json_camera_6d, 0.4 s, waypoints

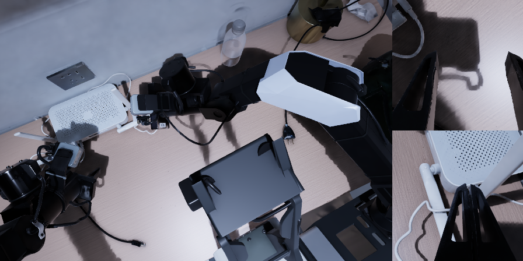R -153 -54 645, -87 7 48, -7 -100 0, 0. L -267 93 626, 10 -33 94, 96 27 -1, 45. Camera 735, 0 -17 -99
{"right": {"position": [-0.153, -0.054, 0.645], "rotation": [-0.482, 0.035, -0.875, -0.074, -0.997, 0.001], "gripper": 0.000}, "left": {"position": [-0.267, 0.093, 0.626], "rotation": [0.245, -0.904, -0.349, 0.964, 0.265, -0.011], "gripper": 0.045}}

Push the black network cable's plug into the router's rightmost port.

{"right": {"position": [-0.192, -0.045, 0.687], "rotation": [-0.487, 0.057, -0.872, -0.095, -0.995, -0.013], "gripper": 0.000}, "left": {"position": [-0.249, 0.138, 0.614], "rotation": [0.462, -0.819, -0.342, 0.852, 0.516, -0.085], "gripper": 0.045}}
